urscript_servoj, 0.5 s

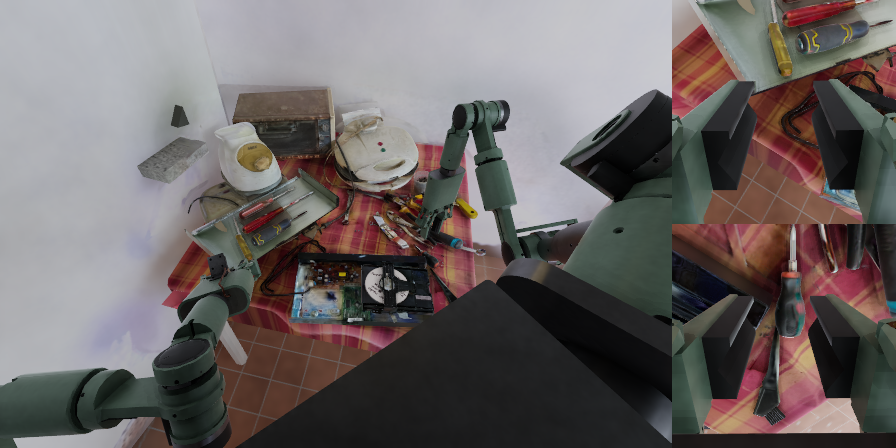R joints 109 -70 -53 -92 18 130 -15, 453 -568 118, -9 7 -99, -5 -100 -7, 28. L joints 31 102 -7 -103 -4 105 -97, 510 -49 264, 72 -27 -64, -26 -96 11, 29. Torso joints 654. Base. Head -32 48. Camera 95 -31 804, 57 -35 -75, -53 -85 0
servoj([1.9107, -1.2153, -0.9164, -1.6105, 0.3198, 2.2710, -0.2628]) # right
rq_move(161) # right
servoj([0.5480, 1.7782, -0.1270, -1.8052, -0.0770, 1.8268, -1.7003]) # left
rq_move(157) # left
set_torso([0.654])
set_base([0.000, 0.000, 0.0000])
set_head([-0.5623, 0.8384])

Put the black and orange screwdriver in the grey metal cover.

servoj([1.8104, -1.3016, -0.8836, -1.6088, 0.2990, 2.0694, -0.2425]) # right
rq_move(154) # right
rq_move(152) # left
